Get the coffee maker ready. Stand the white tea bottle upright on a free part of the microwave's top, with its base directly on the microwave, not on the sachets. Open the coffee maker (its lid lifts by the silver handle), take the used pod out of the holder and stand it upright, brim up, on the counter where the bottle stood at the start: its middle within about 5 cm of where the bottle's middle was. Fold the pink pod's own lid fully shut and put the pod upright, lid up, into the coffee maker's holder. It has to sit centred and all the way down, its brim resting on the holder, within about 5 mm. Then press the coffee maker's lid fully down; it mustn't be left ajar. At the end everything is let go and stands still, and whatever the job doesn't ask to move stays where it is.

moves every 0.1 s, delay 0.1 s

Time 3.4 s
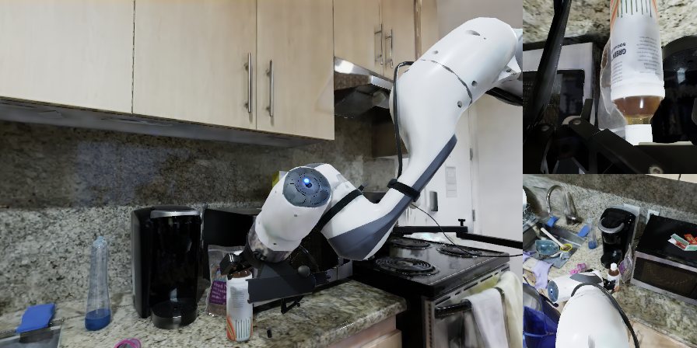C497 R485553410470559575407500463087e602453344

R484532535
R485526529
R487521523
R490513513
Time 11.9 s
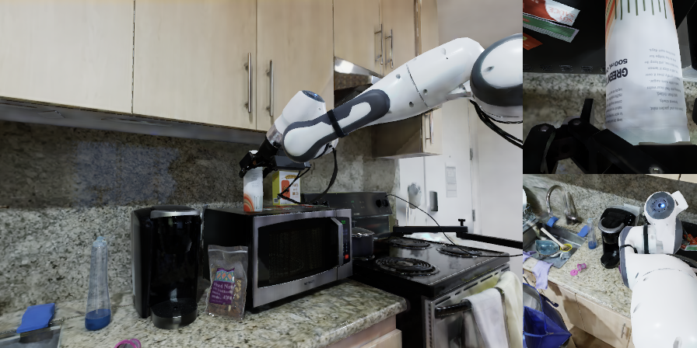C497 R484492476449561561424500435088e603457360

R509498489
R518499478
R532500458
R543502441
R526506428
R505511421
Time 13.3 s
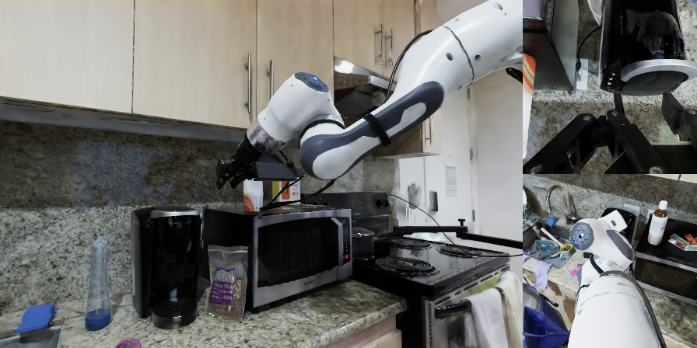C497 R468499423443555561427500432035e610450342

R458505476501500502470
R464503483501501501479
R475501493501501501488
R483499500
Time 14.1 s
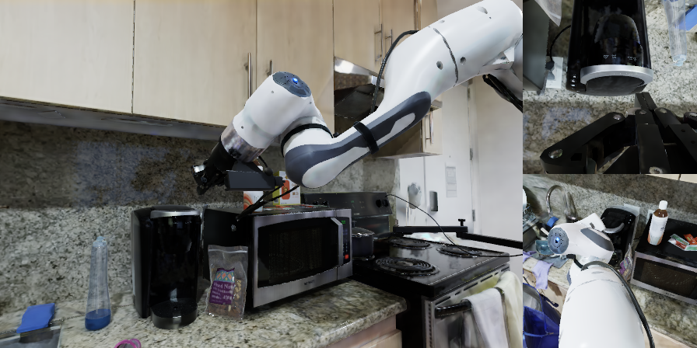C497 R456502412440553561428500430000e604452344

R494499504
R495499502
R497500502
hold
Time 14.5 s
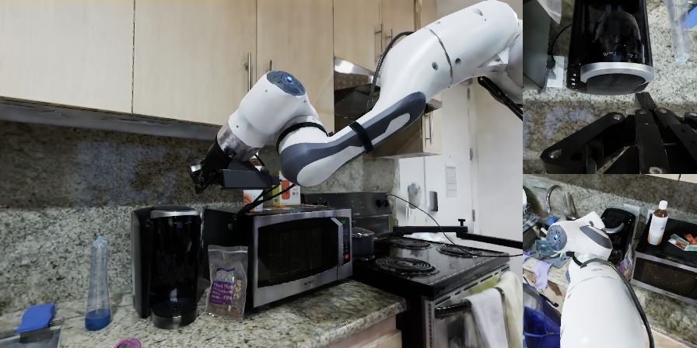C497 R455502413441553562427500431000e603453345

hold
hold
hold
hold
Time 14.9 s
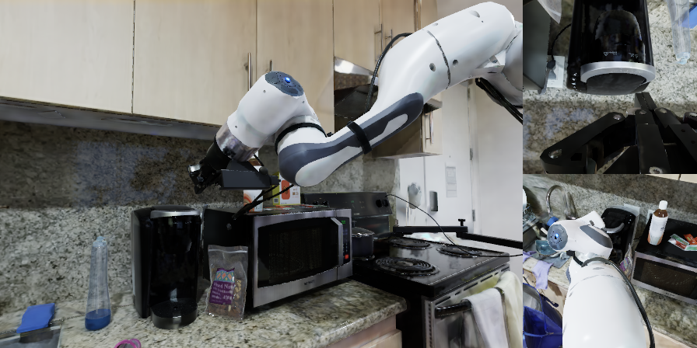C497 R454502414442553562427500431000e602453346

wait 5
R498514505501500500500
R494528510503501502500
R489545516503501504500
R485558520502502505500
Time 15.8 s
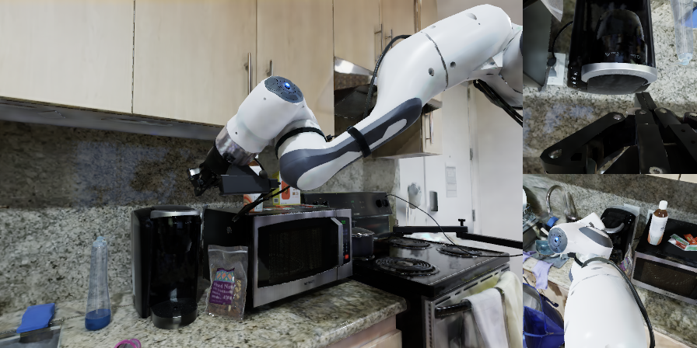C497 R454504415442550564427502431000e601454347

R480561522502501506500
R475557522502500506500
R471540522501500506500
R469525523500500505500
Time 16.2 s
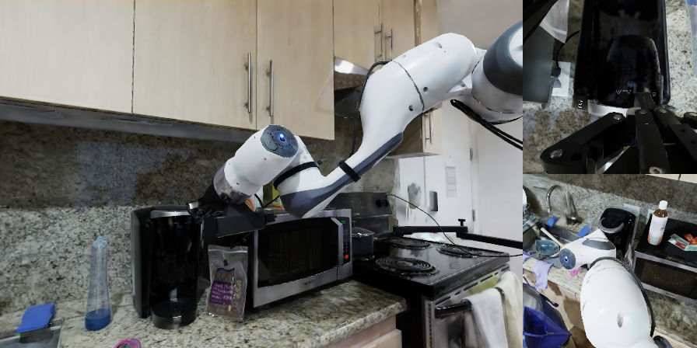C497 R452522422442545567426503433000e594458354

R470509523500500505500
R471500522500500504500
R477489515500499503500
R482482508
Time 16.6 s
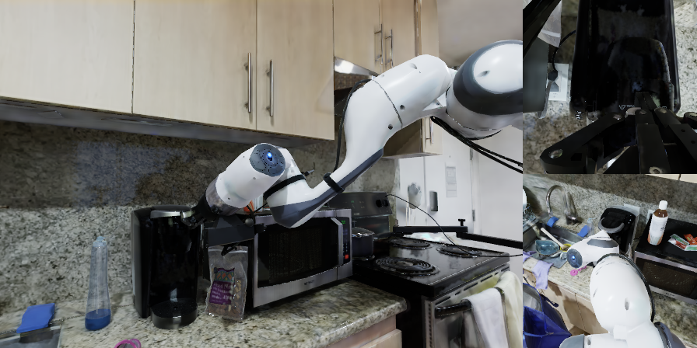C497 R446525429441543568425502434000e589463359

R486476503
R489473501
R488470504499499501500
R486467506
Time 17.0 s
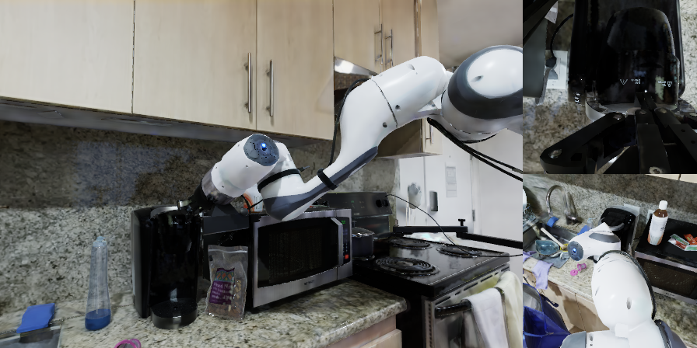C497 R443518432440542569425501434000e588464360

R484467511500498502500
R480465515
R477466520500498503500
R474468524500499503500
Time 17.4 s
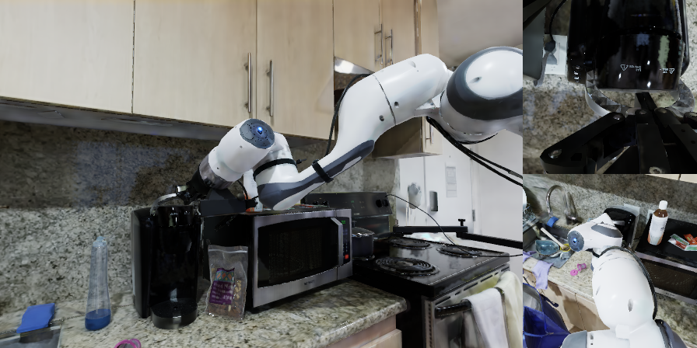C497 R441508435440541569425502434000e587465361

R472471527500499503500
R470474529501499503500
R471479530
R471483529
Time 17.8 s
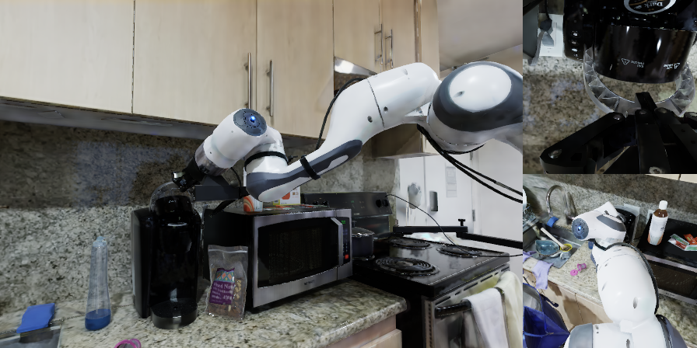C497 R436500441439539569425501434000e584469364

R472487527
R473489526
R475492523
R477493521
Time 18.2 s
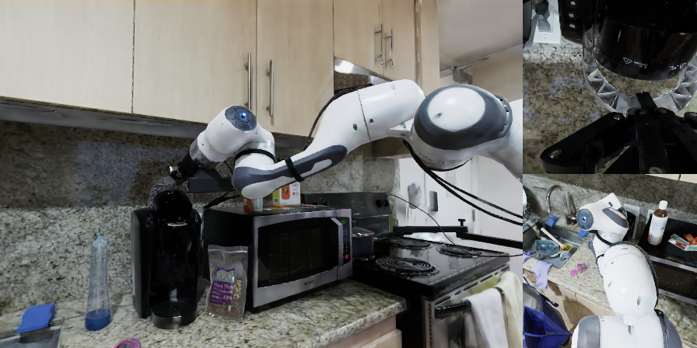C497 R431495449439537570425501434000e579476368

R481496515
R485499509
R496501492497500499500
R506502477496500498500
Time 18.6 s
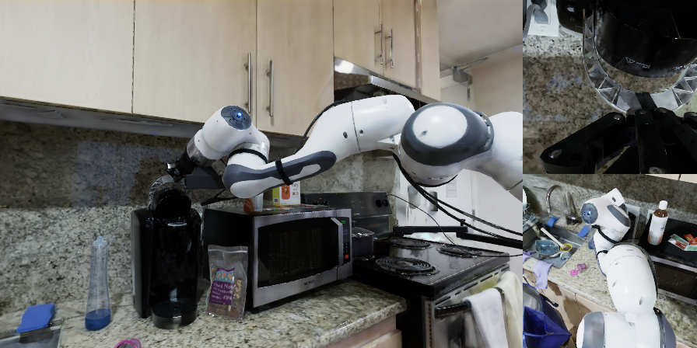C497 R427493454438537569425501433000e575482371

R519503459494500496500
R532506446492501494500
R540519442489503491540
R546534444488504489540
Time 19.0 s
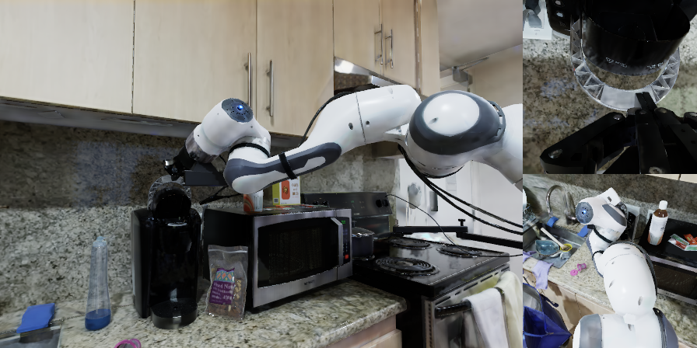C497 R428492446438540567427500432001e578477368

R542553457486504488540
R536568469486504488540
R523569487487504489538
R512564499489503491529
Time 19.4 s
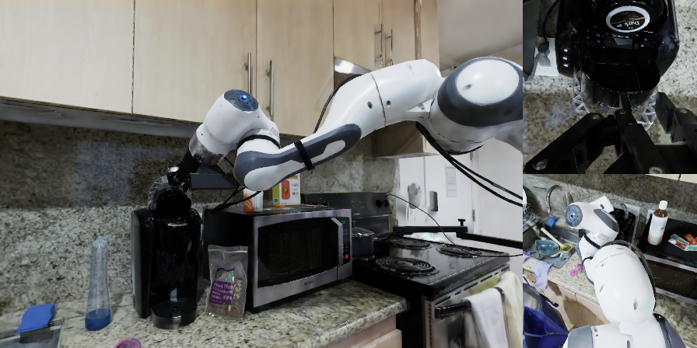C497 R436501435443551564425501434028e584468363

R500549509492502495521
R490537515494501497512
R485527518496500498500
R482520518497500499500
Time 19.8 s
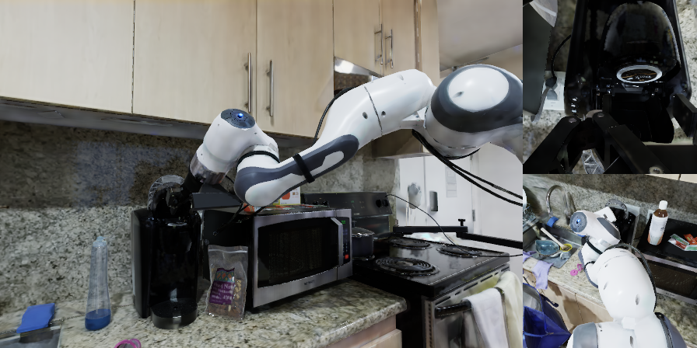C497 R438517437449560562423501436058e583471365

R485513513
R488509506
R490506501
R492504497
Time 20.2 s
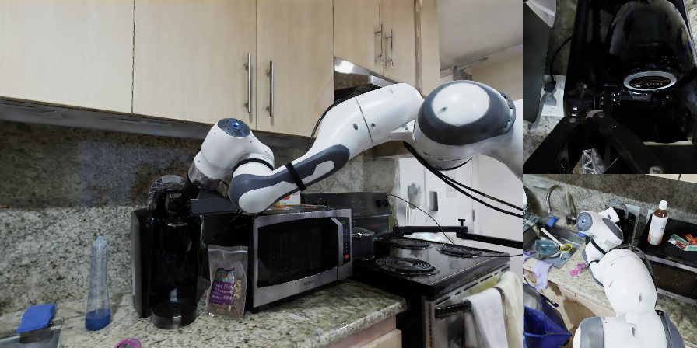C497 R436521442449560561423501436058e580475368

R493504496
R494505495
R495505497
R497504499
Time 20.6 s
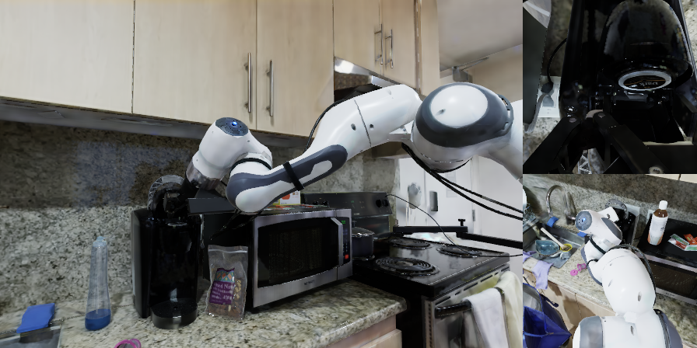C497 R435521441449561561424500435058e579476368

R499502501
R500501502
R501499502
hold
